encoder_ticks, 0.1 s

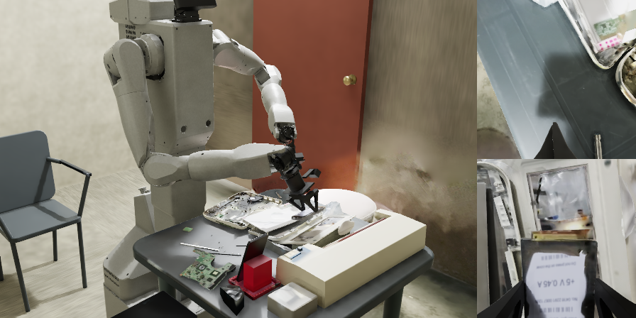R joints -27 -5 38 82 52 -37 69, 623 102 112, 31 34 -89, 95 -9 29, 59. L joints -34 64 -8 -121 51 33 -7, 372 311 69, 51 -27 -81, -47 -88 0, 0. Camera 1668 -1191 894, -69 64 -34, 68 74 0
1746,1994,2483,2979,2642,1633,2829,59,1661,2771,1961,669,2628,2421,1965,0

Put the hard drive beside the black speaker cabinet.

1766,1966,2478,3025,2639,1626,2853,18,1645,2769,1963,655,2634,2431,1943,24
